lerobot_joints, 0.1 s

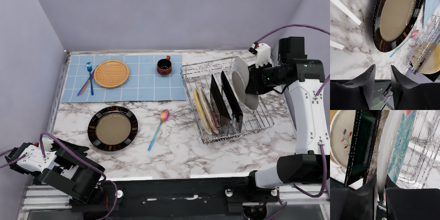R joints -3 82 98 -72 -22 -22, 309 -268 287, 52 36 -78, 45 -89 -11, 9. L joints 65 70 37 -66 48 11, 150 352 101, 63 -38 -67, 59 -33 74, 26. Camera -166 43 953, 50 -1 -86, -1 -100 1
{"right_j1.pos": -3.2, "right_j2.pos": 82.1, "right_j3.pos": 97.5, "right_j4.pos": -72.4, "right_j5.pos": -22.2, "right_j6.pos": -21.9, "right_grip.pos": 11, "left_j1.pos": 65.4, "left_j2.pos": 69.9, "left_j3.pos": 37.1, "left_j4.pos": -65.7, "left_j5.pos": 48.3, "left_j6.pos": 10.6, "left_grip.pos": 30}

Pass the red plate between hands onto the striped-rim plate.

{"right_j1.pos": 3.3, "right_j2.pos": 76.4, "right_j3.pos": 98.7, "right_j4.pos": -64.6, "right_j5.pos": -17.2, "right_j6.pos": -28.1, "right_grip.pos": 0, "left_j1.pos": 65.4, "left_j2.pos": 69.9, "left_j3.pos": 37.1, "left_j4.pos": -65.7, "left_j5.pos": 48.3, "left_j6.pos": 10.6, "left_grip.pos": 31}
